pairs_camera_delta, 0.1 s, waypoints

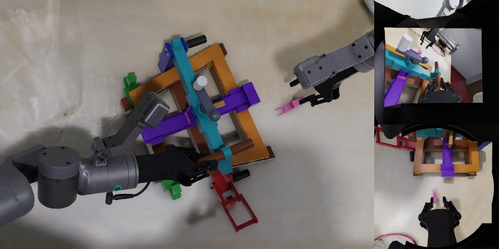R 223 -65 855, -48 34 81, -43 -89 12, 32. L 38 63 755, 89 -6 44, 41 51 -76, 17. Camera 848, 18 -23 -96

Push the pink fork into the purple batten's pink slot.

R: position x=+12 y=+0 z=+12 rotation rx=-0.2 ry=-1.1 rz=+0.4 grip=+1 | L: position x=+0 y=+0 z=+0 rotation rx=+0.2 ry=-0.3 rz=-0.1 grip=-12
